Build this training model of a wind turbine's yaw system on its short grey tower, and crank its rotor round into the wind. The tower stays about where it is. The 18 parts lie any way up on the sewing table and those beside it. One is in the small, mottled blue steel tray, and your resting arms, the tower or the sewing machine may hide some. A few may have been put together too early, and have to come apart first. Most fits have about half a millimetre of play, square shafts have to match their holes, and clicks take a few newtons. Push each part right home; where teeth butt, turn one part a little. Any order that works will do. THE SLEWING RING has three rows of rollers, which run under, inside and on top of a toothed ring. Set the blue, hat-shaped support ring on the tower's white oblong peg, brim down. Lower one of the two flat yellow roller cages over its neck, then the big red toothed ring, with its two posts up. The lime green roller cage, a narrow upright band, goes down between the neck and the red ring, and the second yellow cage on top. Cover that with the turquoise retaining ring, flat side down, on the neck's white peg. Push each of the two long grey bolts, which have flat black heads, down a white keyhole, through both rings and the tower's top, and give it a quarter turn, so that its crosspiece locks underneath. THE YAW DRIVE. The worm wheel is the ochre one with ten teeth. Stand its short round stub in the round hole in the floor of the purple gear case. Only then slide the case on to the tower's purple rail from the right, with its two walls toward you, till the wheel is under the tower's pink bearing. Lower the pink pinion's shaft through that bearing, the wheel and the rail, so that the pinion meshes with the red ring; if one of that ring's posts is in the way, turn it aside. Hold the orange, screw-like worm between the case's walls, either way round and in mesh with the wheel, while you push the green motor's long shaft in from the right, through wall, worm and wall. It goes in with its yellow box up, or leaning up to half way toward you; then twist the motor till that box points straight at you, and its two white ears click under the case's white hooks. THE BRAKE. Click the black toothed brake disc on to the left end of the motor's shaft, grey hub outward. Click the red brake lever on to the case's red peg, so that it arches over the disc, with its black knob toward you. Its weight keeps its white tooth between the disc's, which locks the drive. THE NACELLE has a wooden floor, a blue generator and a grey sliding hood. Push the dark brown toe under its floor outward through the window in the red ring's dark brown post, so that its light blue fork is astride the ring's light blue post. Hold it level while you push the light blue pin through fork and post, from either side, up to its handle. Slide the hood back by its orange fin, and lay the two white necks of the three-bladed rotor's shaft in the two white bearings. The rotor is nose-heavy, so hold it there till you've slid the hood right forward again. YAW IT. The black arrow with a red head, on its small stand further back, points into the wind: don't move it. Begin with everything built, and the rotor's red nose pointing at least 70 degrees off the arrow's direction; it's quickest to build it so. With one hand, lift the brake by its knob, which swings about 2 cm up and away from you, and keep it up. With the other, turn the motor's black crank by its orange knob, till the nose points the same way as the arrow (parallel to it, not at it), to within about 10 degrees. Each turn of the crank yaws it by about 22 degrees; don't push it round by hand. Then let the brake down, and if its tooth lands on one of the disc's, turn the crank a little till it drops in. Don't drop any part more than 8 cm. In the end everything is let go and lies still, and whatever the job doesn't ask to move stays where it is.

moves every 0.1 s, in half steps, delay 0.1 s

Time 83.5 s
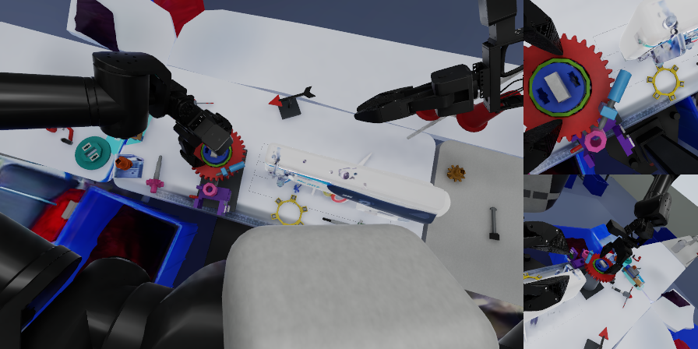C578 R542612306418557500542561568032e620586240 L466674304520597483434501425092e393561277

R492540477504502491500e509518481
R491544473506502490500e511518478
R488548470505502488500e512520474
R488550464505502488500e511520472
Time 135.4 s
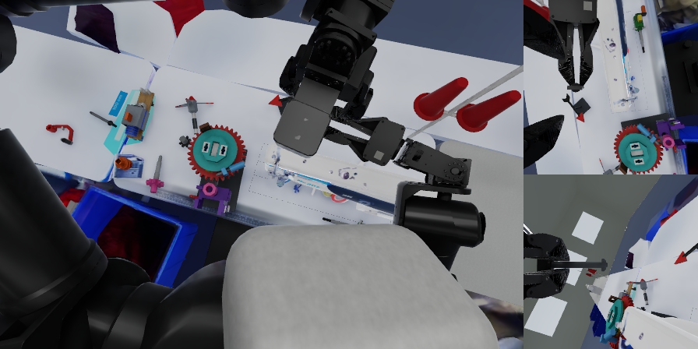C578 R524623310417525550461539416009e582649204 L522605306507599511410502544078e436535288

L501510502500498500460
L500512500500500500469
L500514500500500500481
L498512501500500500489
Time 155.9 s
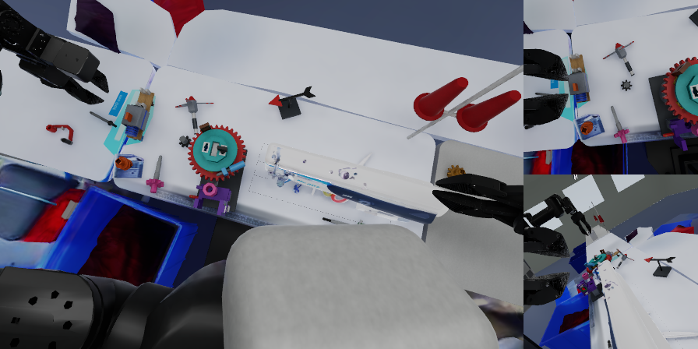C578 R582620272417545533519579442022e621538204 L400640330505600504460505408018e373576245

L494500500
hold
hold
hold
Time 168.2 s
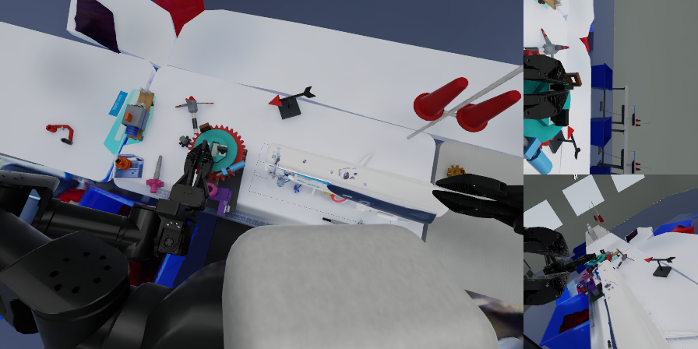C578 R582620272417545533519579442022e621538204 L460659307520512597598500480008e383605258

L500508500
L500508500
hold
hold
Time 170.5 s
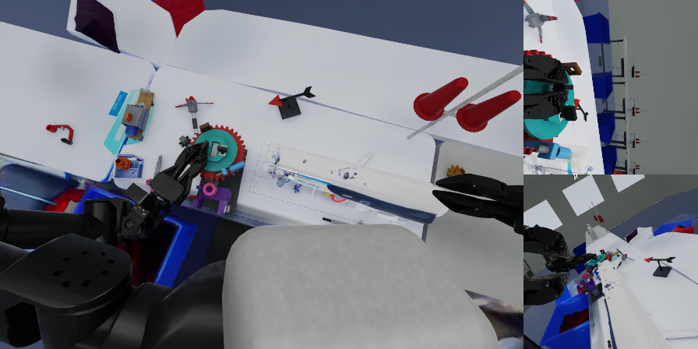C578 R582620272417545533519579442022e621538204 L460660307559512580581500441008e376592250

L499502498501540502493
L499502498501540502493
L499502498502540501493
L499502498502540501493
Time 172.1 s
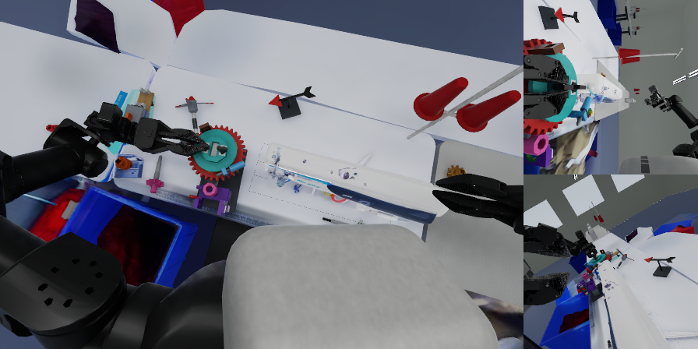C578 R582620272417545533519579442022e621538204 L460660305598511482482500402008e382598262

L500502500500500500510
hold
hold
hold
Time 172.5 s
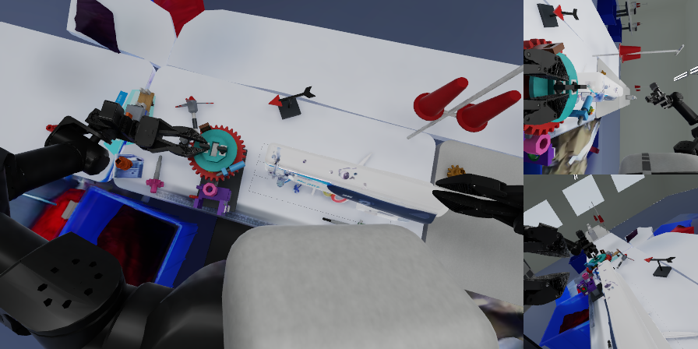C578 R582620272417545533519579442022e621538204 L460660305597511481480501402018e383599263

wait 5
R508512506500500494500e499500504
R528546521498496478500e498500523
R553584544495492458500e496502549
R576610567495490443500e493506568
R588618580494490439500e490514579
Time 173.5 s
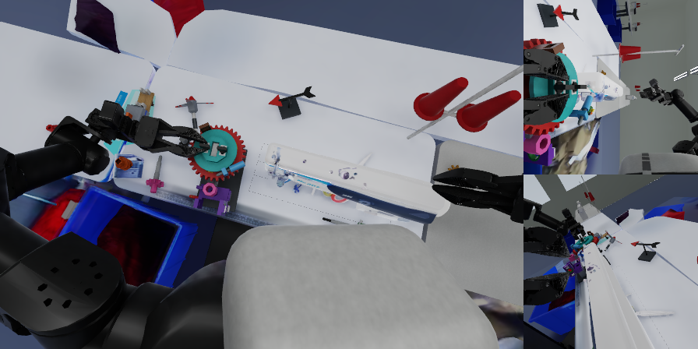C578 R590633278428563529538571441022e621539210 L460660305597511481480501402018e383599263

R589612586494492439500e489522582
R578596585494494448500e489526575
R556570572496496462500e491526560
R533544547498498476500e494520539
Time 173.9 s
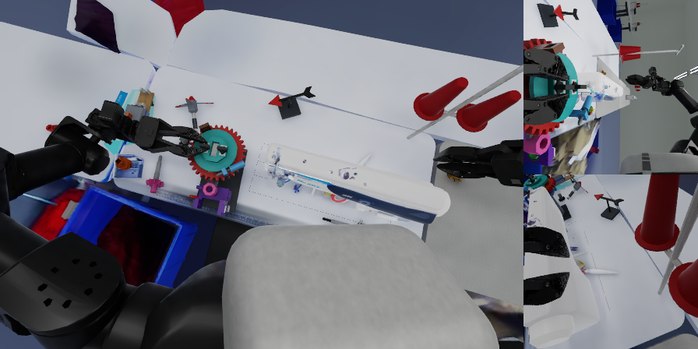C578 R608654294457587523566548441022e619542224 L460660305597511481480501402018e383599263

R511518520499500490500e498508515
R502504506
hold
hold
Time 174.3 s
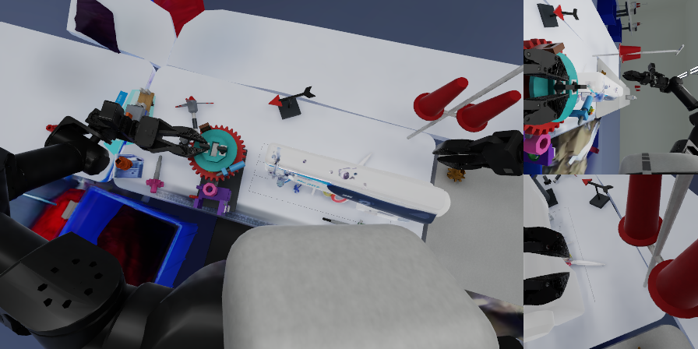C578 R611658298464591523569542441022e618545228 L460660305597511481480501402018e383599263

hold
R509514502501500496500e504510501
R537550509498502486500e516532504
R573592512497506474500e526560505
R609618512497514464500e533580501
R631624502496520460500e533590493
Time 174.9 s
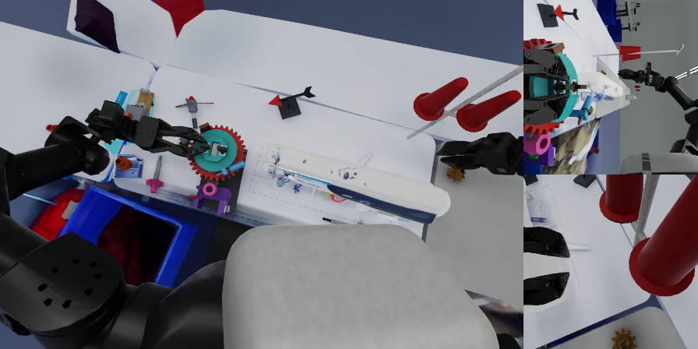C578 R622670301479595523573531439022e621552229 L460660305597511481480501402018e383599263

R646614488495526458500e531592485
R645594470494530460500e527582476
R622566459494528469500e520564474
R577538469497520480500e511538480
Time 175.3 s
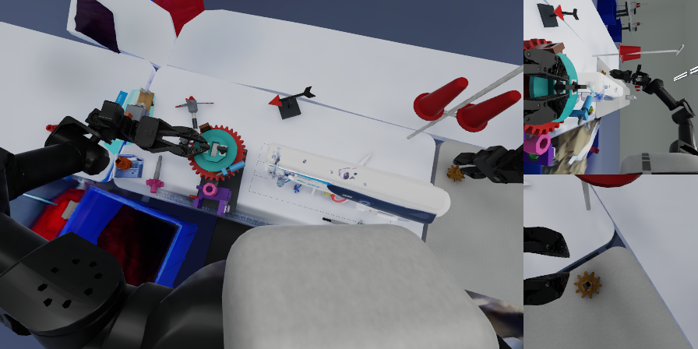C578 R652690297513597519566506425022e627568226 L460660305597511481480501402018e383599263

R530514488500508492500e504514493
R506502498
hold
hold
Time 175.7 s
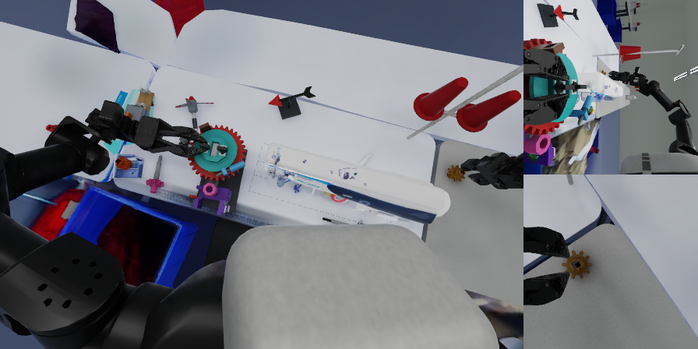C578 R658694295520596518561502421022e628572224 L460660305597511481480501402018e383599263

hold
R503504503496508501524
R503510505495518503524
R504514507495522503519
R505516505495522503507
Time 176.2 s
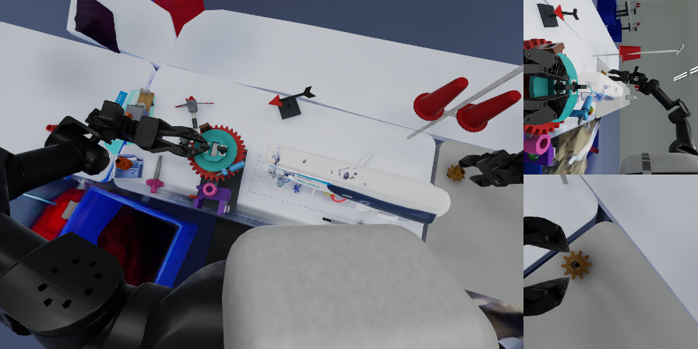C578 R659695295519597514555501416041e627573227 L460660305597511481480501402018e383599263

R505516505496512501500
R505516503e502528499
R502516499e504530491
R502516499
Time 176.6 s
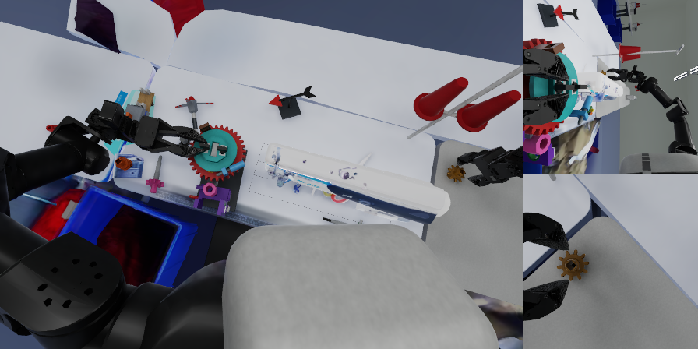C578 R660698296520597510549499413045e626576230 L460660305597511481480501402018e383599263

R502512501
R502510501
R501510502
R501508502e502520493
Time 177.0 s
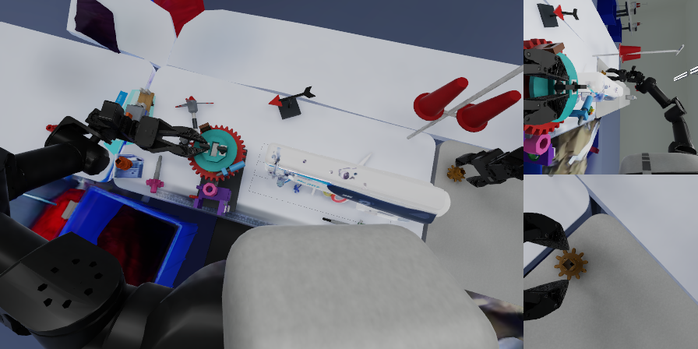C578 R660700296520598510548500413045e626579230 L460660305597511481480501402018e383599263

R501508502e502520491
R502508499
R502508499
R502508499
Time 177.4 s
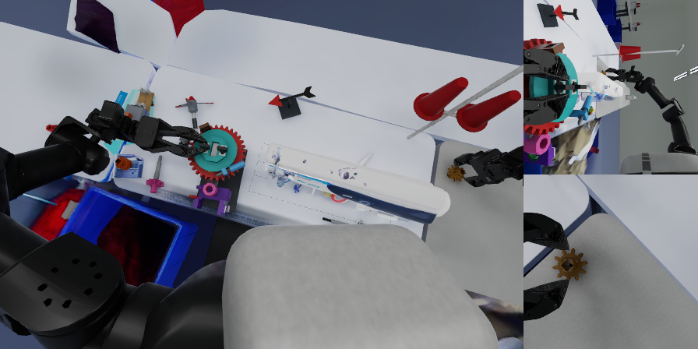C578 R660701296519598510548500412045e626582229 L460660305597511481480501402018e383599263

R501508502
R502508501
R501506502e501516496
R500506500e500518494
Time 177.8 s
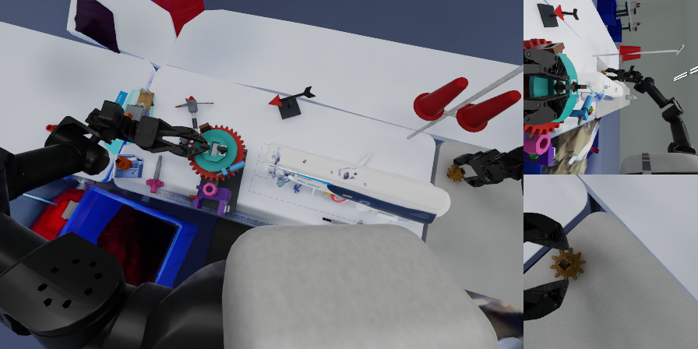C578 R661703297520597510549500413045e626583230 L460660305597511481480501402018e383599263

R502508499
R504508499
R502506499
R498502501500500500467
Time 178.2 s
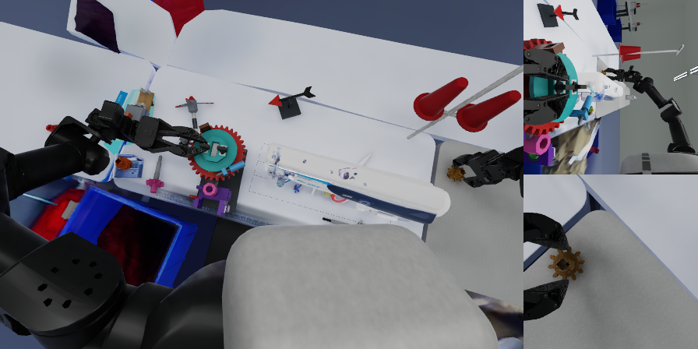C578 R661704297520598510548500412045e626585229 L460660305597511481480501402018e383599263

R500500500500500500467
R500500500500500500474
R500500500500500500487
R500500500500500500487
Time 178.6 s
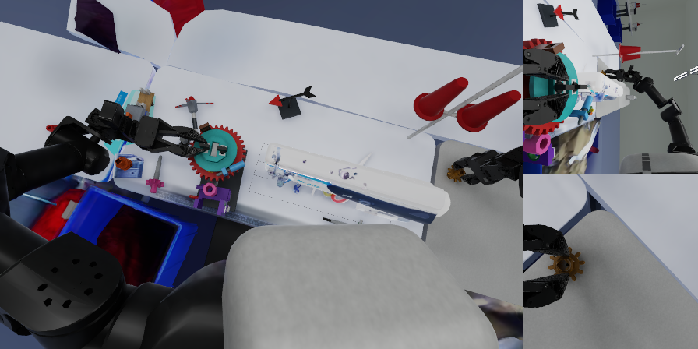C578 R661704297519598510548500413025e626585229 L460660305597511481480501402018e383599263

R500500500500500500487
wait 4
R506496500e501498498
R518480499506496498490e509488485
R537460500514492496490e517474464
R547442496519488495490e524466442
R544432494524482496490e526464425
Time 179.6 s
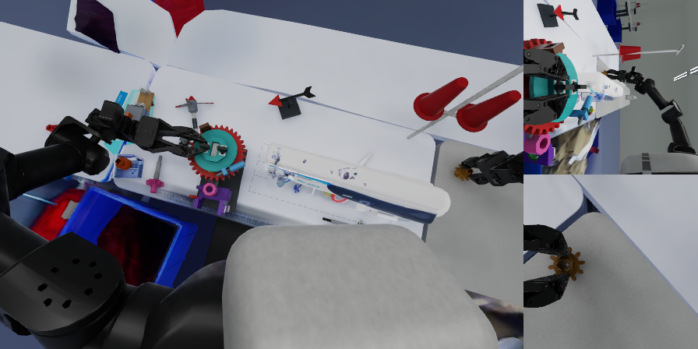C578 R666699297521596517553504415026e628582224 L460660305597511481480501402018e383599263

R529428492529478499490e523468409
R508430492533476501490e520478395
R476436496537472507490e513494387
R441440505540468510490e505516385
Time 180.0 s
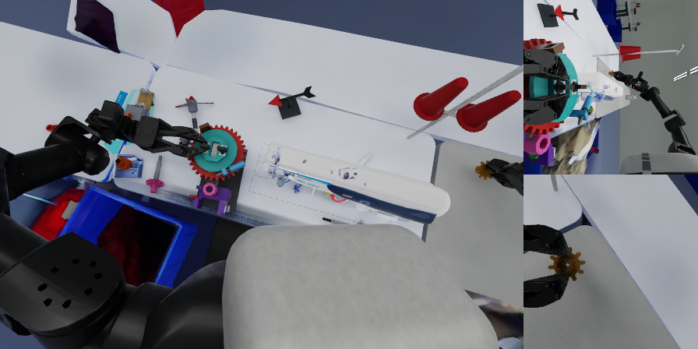C578 R670686295516590540566520428026e632578206 L460660305597511481480501402018e383599263

R406442521545464513490e495536389
R371442536547460514490e486556402
R347436547549458514490e478572419
R319424565554454517490e473592437
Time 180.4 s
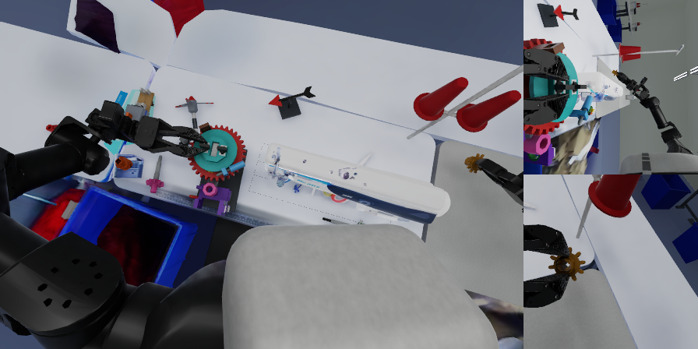C578 R651675298496574567579543457026e631585186 L460660305597511481480501402018e383599263

R312410571554454515490e468596459
R325402565550456509490e468590482
R338402553546460509490e470580496
R362412543539468506490e474568505
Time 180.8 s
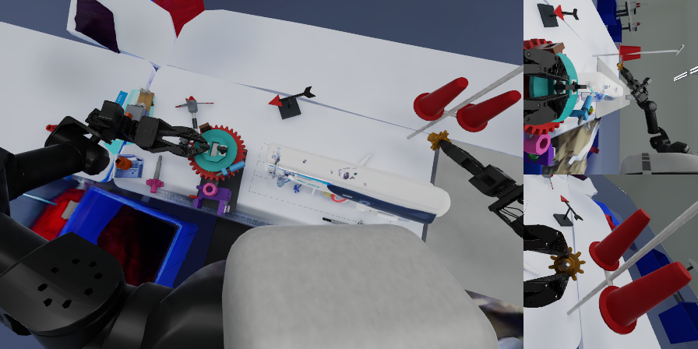C578 R615659310466546582582557502026e625602177 L460660305597511481480501402018e383599263

R396430530528476503490e480550510
R436454517517486502490e487530507
R473476509509494502490e495512503
R492494502
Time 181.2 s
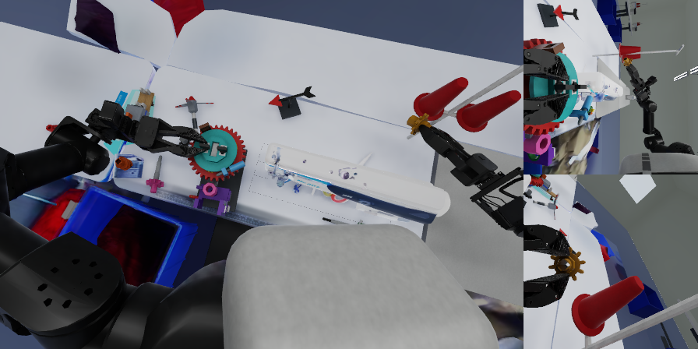C578 R598647315453531583579557523026e622612178 L460660305597511481480501402018e383599263

hold
hold
hold
R484496502504496501490e496508501
R445490504511486501490e486530508
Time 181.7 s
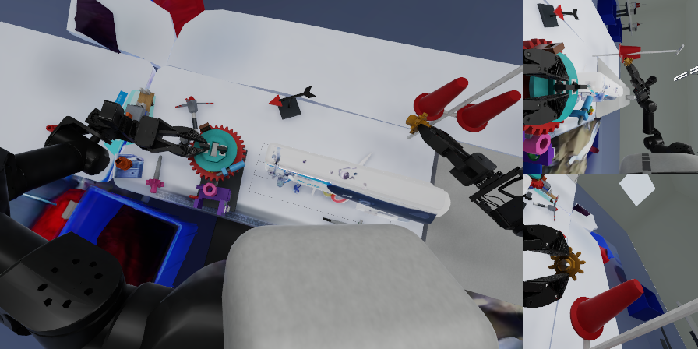C578 R597647315452530583578557525026e621613179 L460660305597511481480501402018e383599263

R390480506521474503490e470558518
R337460508535460505490e455578533
R298440504543450505490e445588552
R280420496548444502490e437586568
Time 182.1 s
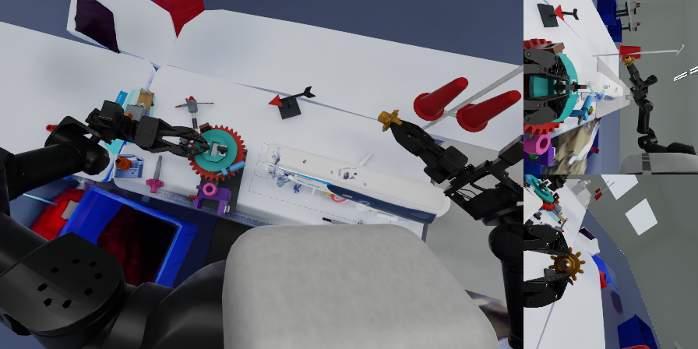C578 R573642316435515574570551551026e614624183 L460660305597511481480501402018e383599263

R279404484549444499490e435576582
R303406476547448498490e439560582
R343420469539458498490e451542571
R403448478524474498490e469522546
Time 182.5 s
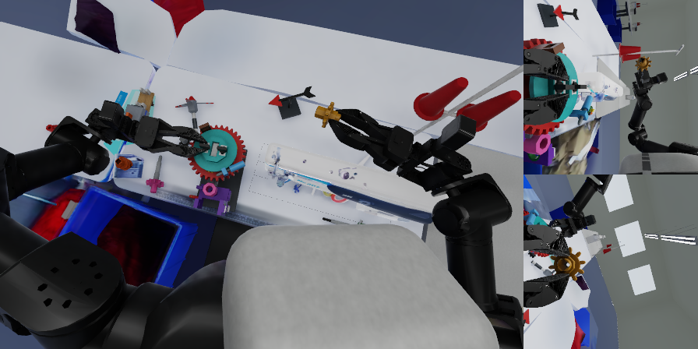C578 R532626312412496547544528585026e603638197 L460660305597511481480501402018e383599263

R460474490510490499490e487508520
R491492498
hold
hold
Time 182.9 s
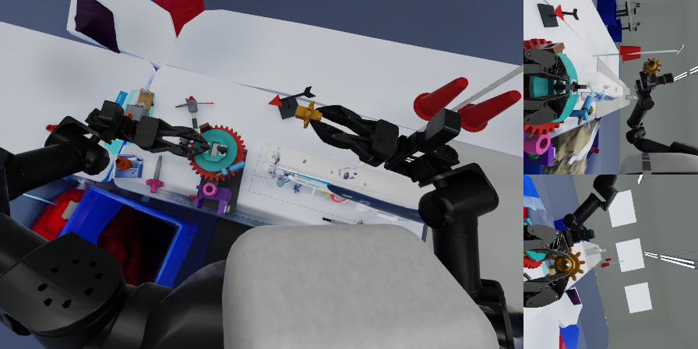C578 R524622310408494540537521590026e599640202 L460660305597511481480501402018e383599263

hold
L476500504e500500500
L433498512499502502500e499500498
L421500515e497498497
L456500512e497498497
L489500505
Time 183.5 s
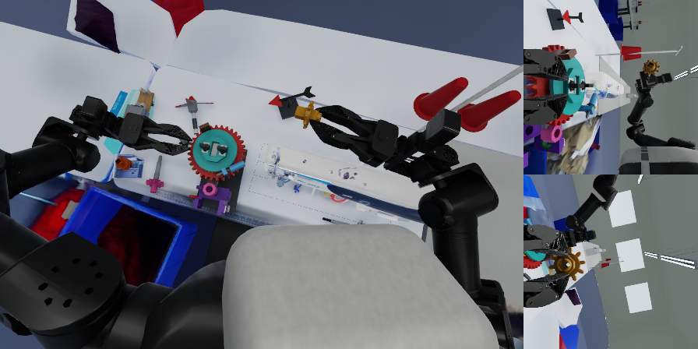C578 R524621310408494539537521590026e599640202 L450660307597512479479499402018e383599262

hold
hold
hold
L508498506e501498502
L528490526e507502513
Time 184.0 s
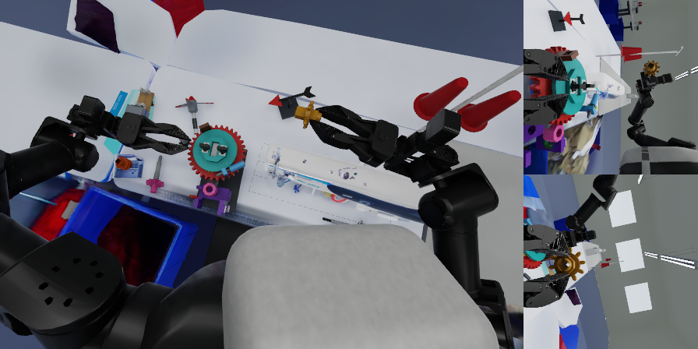C578 R524621310408494539537521590026e599640202 L449660307597512480480500402018e383599263

L553478550498502499500e517506524
L579462570495506495500e526512536
L597448584495506495500e535514547
L609434589495506495500e541510551
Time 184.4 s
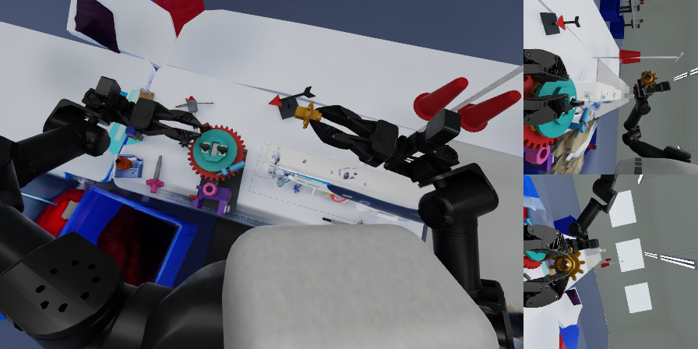C578 R524621310408494539537521590026e599640202 L461656317597511477477495403018e387600268

L610422589495504495500e545506552
L608416579495506495500e544502550
L599416567495506497500e543498546
L584420552498504499500e537494540
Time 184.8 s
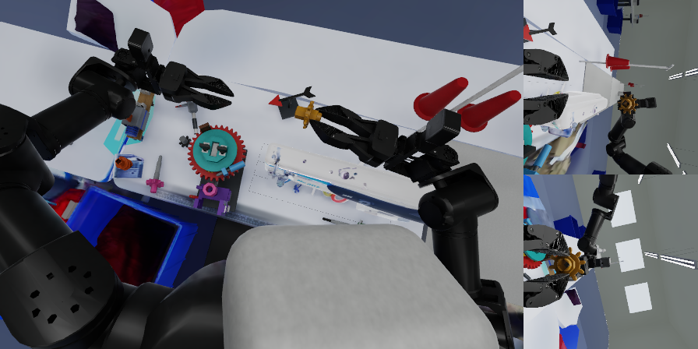C578 R524621310408494539537521590026e599640202 L482643333596508473474489404018e395602277

L562434537498502499500e528494528
L537456521e517496518
L517480510e508498508
L505494503
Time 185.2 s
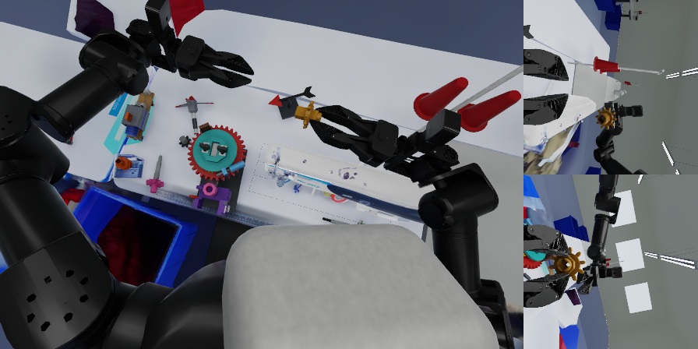C578 R524621310408494539537521590026e599640202 L492632339595506471472487405018e400601282

hold
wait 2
L510494491498502501500e500500500
L533482468494506500500e494502493
L560466437491510498500e486502487
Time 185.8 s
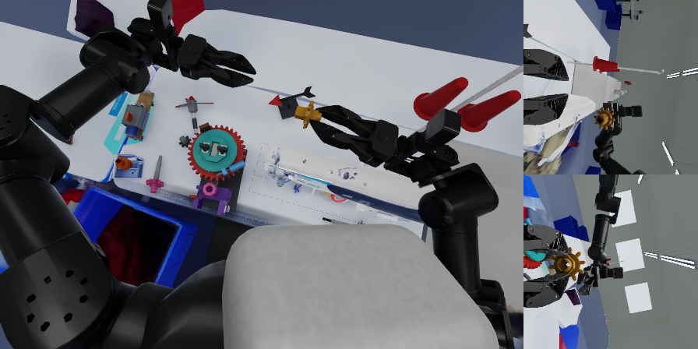C578 R524621310408494539537521590026e599640202 L494632338595507470471486405018e400601282

L571456411490514503500e478500481
L568454397493516506500e478498479
L552458408500512506500e478498481
L530474434501508504500e486498487
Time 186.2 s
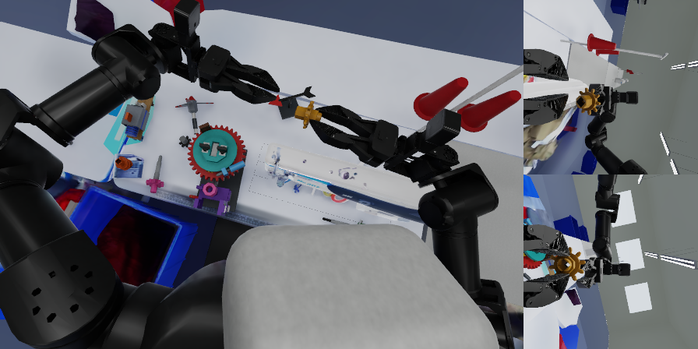C578 R524621310408494539537521590026e599640202 L508624321592508462464479409018e397601279

L511488470e494498493
L502498493
hold
hold
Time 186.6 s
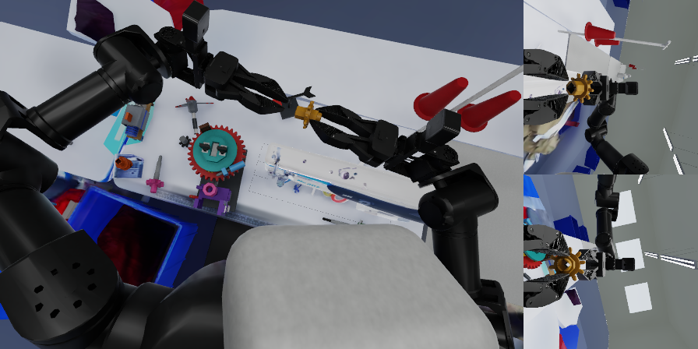C578 R524621310408494539537521590026e599640202 L510622315591509460462479410018e395601278

hold
L514502492500500500523
L527504486500500500523
L532504481500502500518
L525504485500502500507
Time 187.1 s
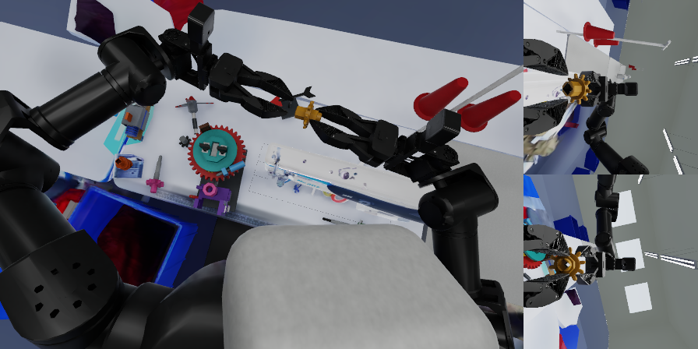C578 R524621310408494539537521590026e599640202 L514622314591509460462480410037e396601278

L520504489
L516504490
L514504490
L513504493
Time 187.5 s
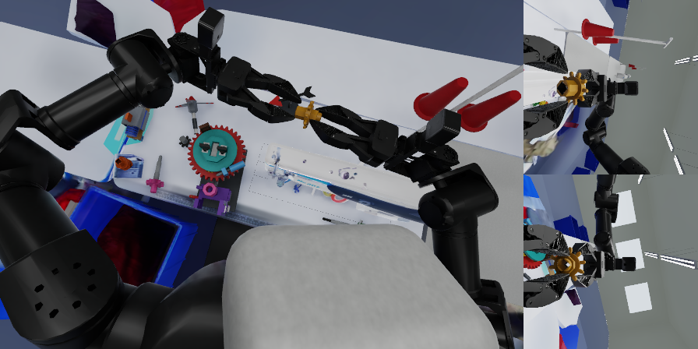C578 R524621310408494539537521590026e599640202 L517622312591509460462480410041e397602279

L511504493
L509504494
L509504494
L511504493
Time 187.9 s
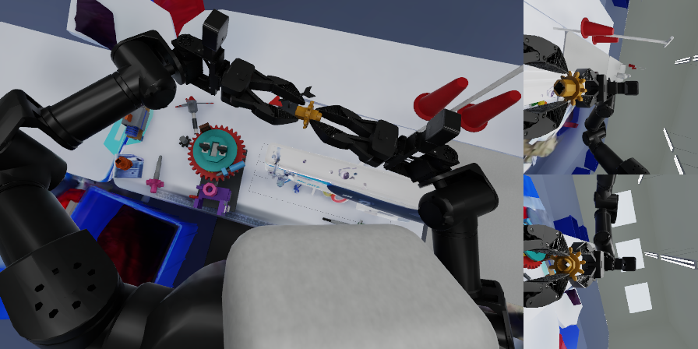C578 R524621310408494539537521590026e599640202 L519622312591509460462480410041e397602279

L509504494
L505504495498500501470
L501502498498500501470
L501502498498500501477
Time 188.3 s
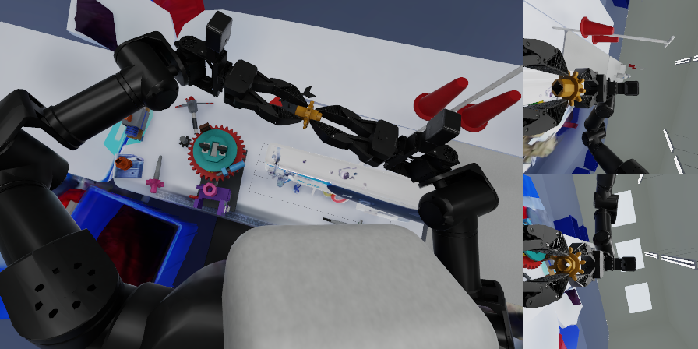C578 R524621310408494540538521590026e599640202 L520622311591509460462480410031e398603280

L499502498500500500487
L499502498500500500487
L499502498500500500487
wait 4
R500500500500500500514
R500500500500500500514
